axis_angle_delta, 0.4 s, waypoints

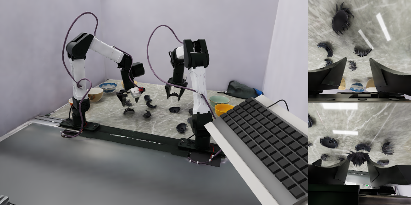R 339 -93 89, 10 11 -99, 3 -99 -11, 61. L 230 126 66, -8 -22 -97, -78 62 -8, 78. Camera -875 -388 592, 87 30 -40, 32 -95 0

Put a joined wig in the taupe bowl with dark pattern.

right position: -1.3 -1.0 -1.0; rotation: -0.65 0.52 0.56 10.1; gripper: 5.4
left position: -0.7 0.8 -0.3; rotation: 0.54 0.38 -0.75 7.6; gripper: 7.8
